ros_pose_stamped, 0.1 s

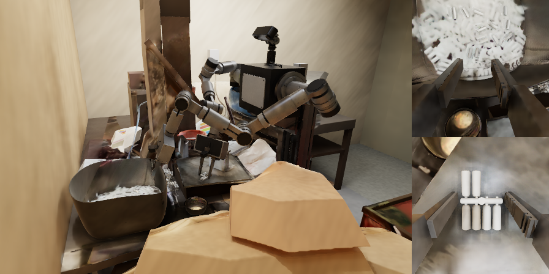R 379 106 29, 30 17 -94, 50 -87 0, 51. L 617 169 122, 35 -23 -91, -19 -97 17, 30. Camera 748 1148 617, -32 -88 -34, -94 34 0
right_pose: {position: {x: 0.3788, y: 0.1061, z: 0.0288}, orientation: {x: -0.952, y: -0.252, z: -0.169, w: 0.045}}
right_gripper: {position: 0.0506}
left_pose: {position: {x: 0.6165, y: 0.1687, z: 0.1224}, orientation: {x: 0.974, y: -0.077, z: 0.186, w: 0.103}}
left_gripper: {position: 0.0304}

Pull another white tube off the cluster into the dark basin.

right_pose: {position: {x: 0.3784, y: 0.1062, z: 0.0287}, orientation: {x: -0.952, y: -0.252, z: -0.169, w: 0.045}}
right_gripper: {position: 0.0619}
left_pose: {position: {x: 0.6164, y: 0.1688, z: 0.1222}, orientation: {x: 0.974, y: -0.077, z: 0.186, w: 0.103}}
